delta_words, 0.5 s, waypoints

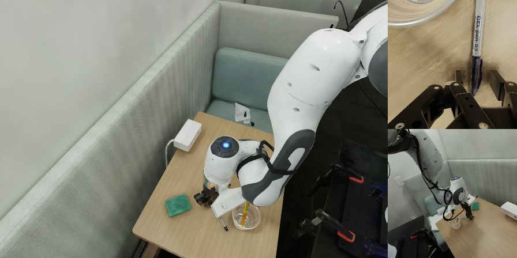R 98 781 327, 0 100 0, -88 0 -48, 40. Camera 796, 4 75 66, 100 -5 0

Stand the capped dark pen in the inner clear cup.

R right 1 down 2 away 1 tipaway 0 close 40
